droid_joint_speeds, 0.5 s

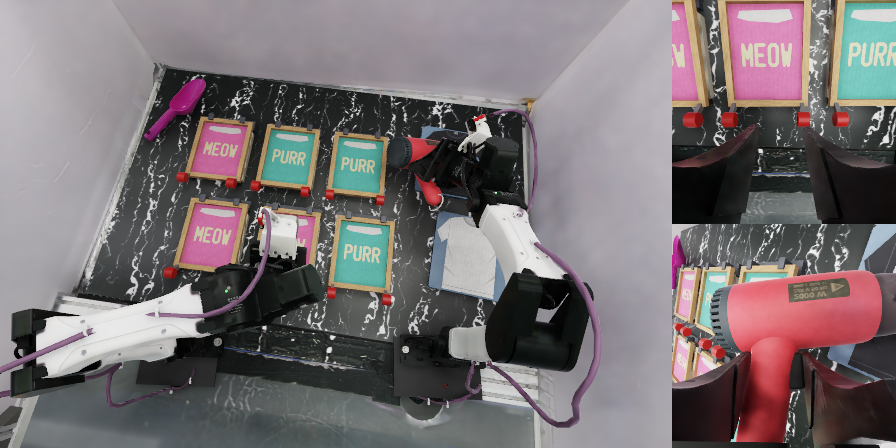R joints -6 93 55 0 -35 20, 421 -243 133, 71 50 -50, 16 -80 -58, 54. L joints -71 81 74 -66 -34 -62, 148 61 176, 61 -5 -79, -8 -100 0, 47. Camera 38 -43 856, 30 0 -95, 4 -100 1

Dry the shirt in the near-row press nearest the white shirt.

[0.09, -0.11, -0.47, 0.58, 0.58, -0.14, 0.60, 0.00, 0.00, 0.00, 0.00, 0.00, 0.00, 0.45]
